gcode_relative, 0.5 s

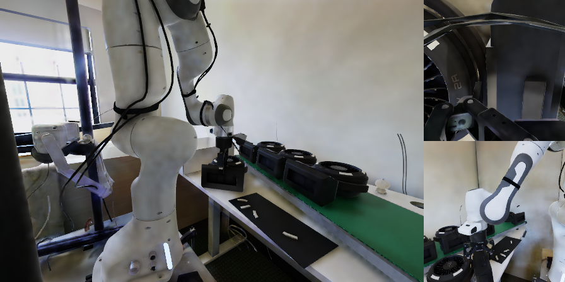R 354 207 84, 0 1 -100, -69 -72 -1, 85. Camera -75 -438 381, 48 85 -20, 87 -49 1

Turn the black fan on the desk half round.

G91 G1 X-0.2 Y0.2 Z-0.4 A-0.2 B0.3 C0.0 S64.6
